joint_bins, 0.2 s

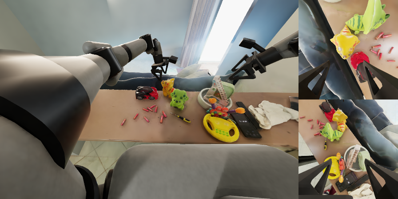R joints -70 94 -55 -110 50 31 -58, 458 -339 254, 34 43 -84, 79 -61 0, 89. L joints -69 6 -48 -51 -7 3 -89, 604 -29 150, -16 -30 -94, -89 45 1, 90. Torso joints 709. Base. Camera 64 61 491, 69 -1 -73, 0 -100 0

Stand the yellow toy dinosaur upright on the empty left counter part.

128 128 128 128 128 128 128 252 125 125 117 137 137 124 133 254 128 128 128 128
